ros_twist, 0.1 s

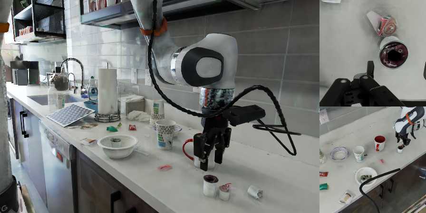R 504 -88 91, 1 -1 -100, -100 -3 -1, 65. Camera 29 -424 366, 63 75 -20, 77 -63 3

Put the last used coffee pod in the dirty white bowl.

twist: {linear: {x: -0.001, y: -0.005, z: -0.032}, angular: {x: 0.00, y: 0.00, z: 0.00}}
gripper: {position: 0.065}
